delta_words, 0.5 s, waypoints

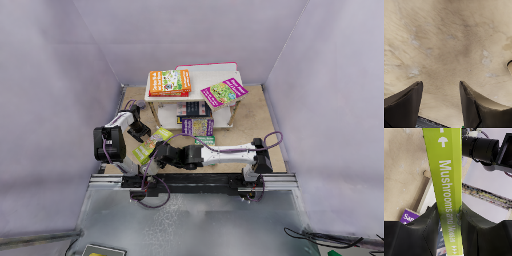R -164 692 290, -72 56 41, -40 -82 41, 24. L -301 901 430, -3 100 2, 62 0 79, 50. Camera 952, -1 87 49, 100 1 0

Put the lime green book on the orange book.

R right 3 up 39 away 16 tipaway 5 cw 4 tipleft 4 close 24 L right 0 open 1
